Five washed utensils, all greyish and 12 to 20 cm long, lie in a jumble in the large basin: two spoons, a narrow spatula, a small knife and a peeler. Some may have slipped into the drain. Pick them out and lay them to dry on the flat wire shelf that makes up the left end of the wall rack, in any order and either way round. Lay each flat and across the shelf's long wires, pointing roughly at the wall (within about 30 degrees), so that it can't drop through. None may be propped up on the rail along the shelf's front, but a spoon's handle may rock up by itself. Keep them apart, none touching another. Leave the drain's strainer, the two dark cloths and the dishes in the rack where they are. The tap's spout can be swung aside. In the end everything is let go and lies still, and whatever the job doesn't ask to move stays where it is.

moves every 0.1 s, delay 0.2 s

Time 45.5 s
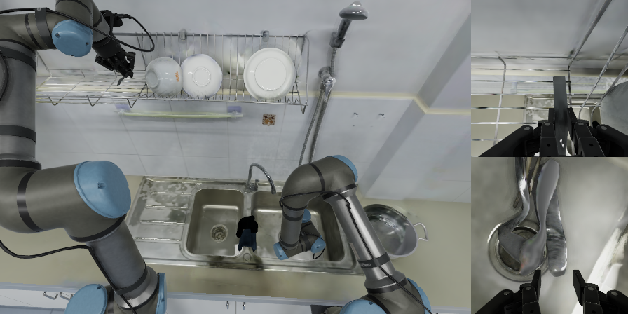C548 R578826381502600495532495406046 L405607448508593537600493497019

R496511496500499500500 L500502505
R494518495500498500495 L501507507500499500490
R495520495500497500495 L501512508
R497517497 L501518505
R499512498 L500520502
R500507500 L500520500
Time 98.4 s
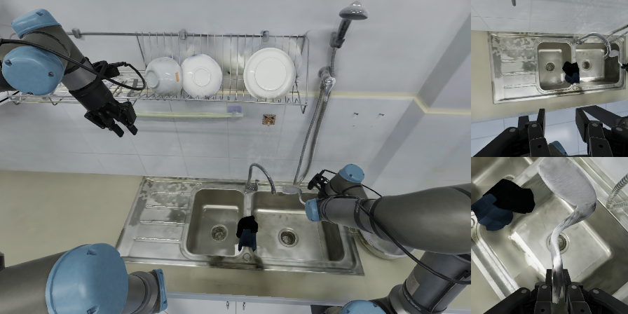C548 R586737387477596513571508570016 L424618380528596504596472492043

R446445491497532526490 L559547476490502492500
R437449499496530530490 L560549478490502491500
R434450501495529532490 L561549479490502492500
R432451502495528533490 L555545481490501493500
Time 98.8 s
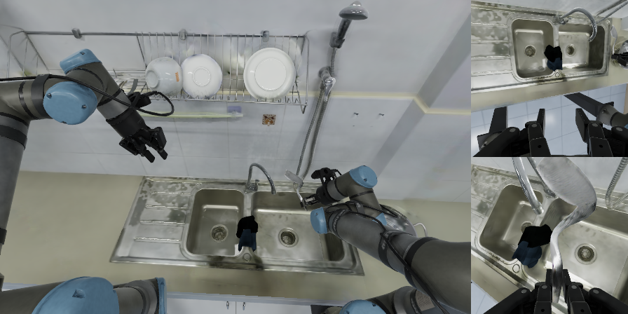C548 R569715381458588524589533533016 L445635370539592491592461493043

R433452502496527533490 L550541483491501493500
R432453502496527533490 L535529488494501495500
R433455502495527533490 L525520492496501496500
R433463500494522535490 L511509497
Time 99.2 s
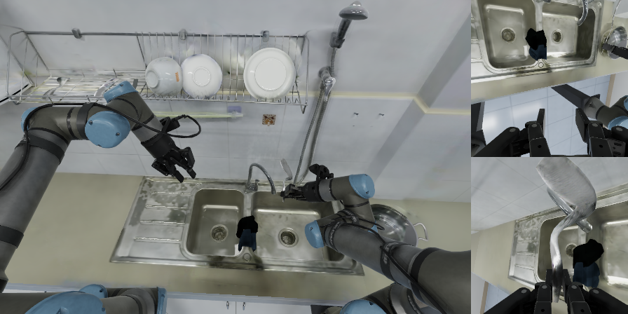C548 R548699381439570536576565503016 L463649365546587481588452497043

R433471498494518536490 L505504498
R431483495494511538490
R431489493494508540490
R431495492495505542490
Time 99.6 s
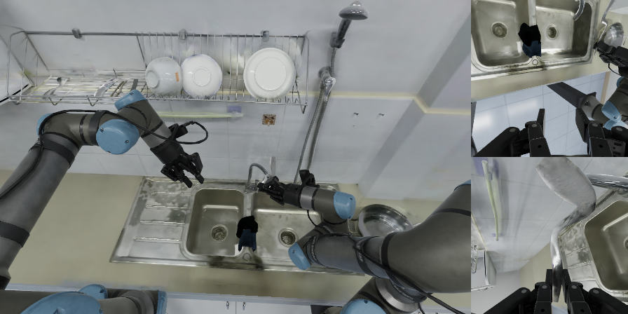C548 R520684381425539553533592478016 L469654363549584478586449498043

R431495492495505542490
R437496493495504539490
R443496493496503535490
R460498495497502525490
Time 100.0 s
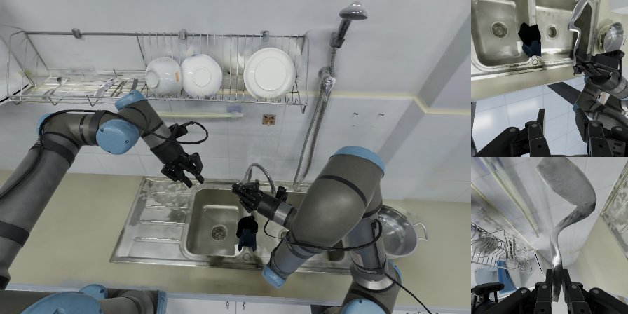C548 R495680377418502558481593470016 L469654363549584478586449498043

R472499496498502517490
R489500499499501507490
R495500499
hold
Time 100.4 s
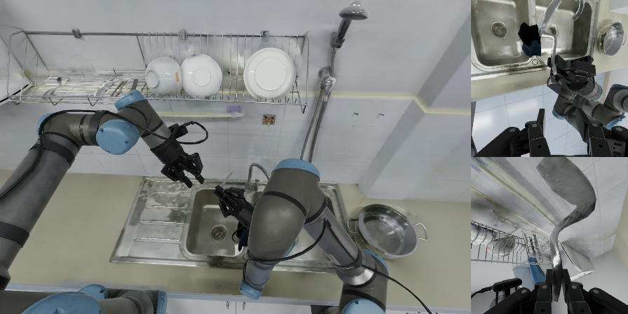C548 R482679376422481560454583467016 L469654363549584478586449498043

hold
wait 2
R502498502497499502490 L501505505501500498500
R504496504495498503490 L503510509501499496500
R509490509489496508490 L507522521502497490505
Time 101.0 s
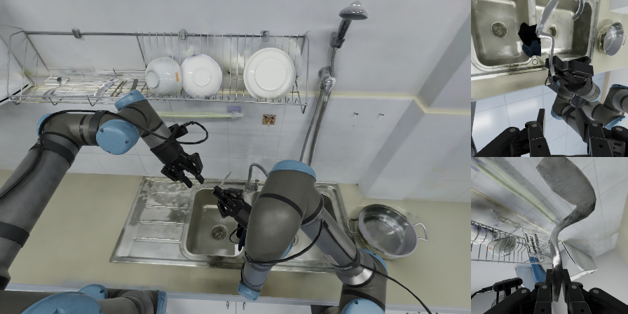C548 R480679375423479560452581467016 L469655363549584478586449498043

R512486512485495510490 L510530528502496486505
R515483514481494513490 L511538535503495482507
R515483514482494512490 L512538536503495482500
R512487511486495509490 L512539538503495481506
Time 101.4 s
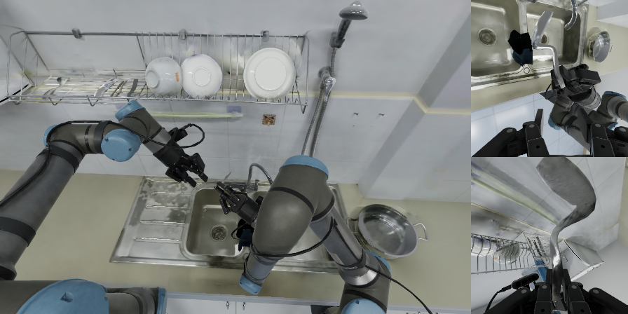C548 R483676379422481559447571453016 L472663370561578482579438499048

R509491508490497506490 L512539537503495481500
R504496503495498503490 L511539537503495481506
R502498501 L511539537503495482500
L512539538503496482506
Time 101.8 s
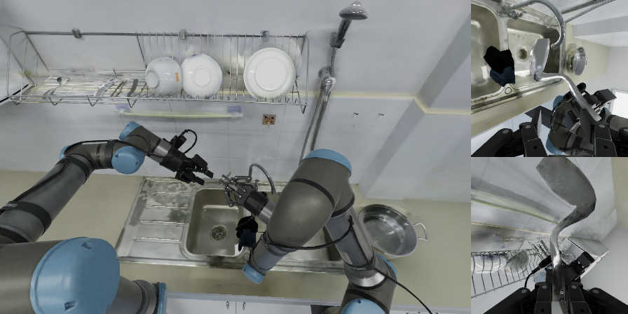C548 R487672382420483558444556439016 L476677384578561490562421500055

L512539537503495482500
L514535530503496484505
L515531524502496486500
L520522511502498492500
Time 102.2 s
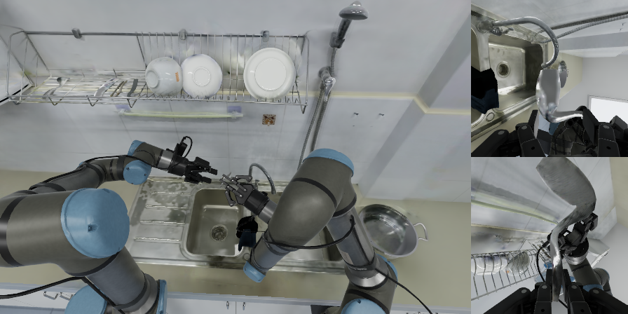C548 R488671382420483558444555438016 L480689396589545496545411500061

L522516502501499496500
L522510494
L518508495
L512505496
